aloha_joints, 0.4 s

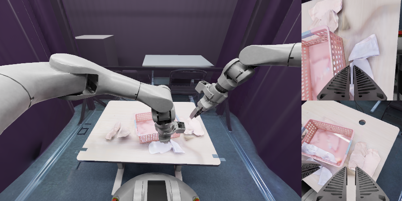R joints 38 -61 -117 -99 108 -55 -8, 429 -223 171, 30 23 -93, 50 -86 -5, 24. L joints -18 13 111 -98 -80 62 16, 355 -58 44, 36 -11 -93, -93 -6 -35, 8. Base. Camera -121 25 642, 84 1 -55, 1 -100 0
[-0.316, 0.223, 1.935, -1.716, -1.393, 1.084, 0.280, 0.07, 0.665, -1.061, -2.049, -1.733, 1.883, -0.955, -0.143, 0.20, 0.000, 0.000, 0.000]

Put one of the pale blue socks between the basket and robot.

[-0.289, 0.223, 1.941, -1.721, -1.391, 1.072, 0.316, 0.18, 0.665, -1.061, -2.049, -1.733, 1.883, -0.955, -0.143, 0.21, 0.000, 0.000, 0.000]
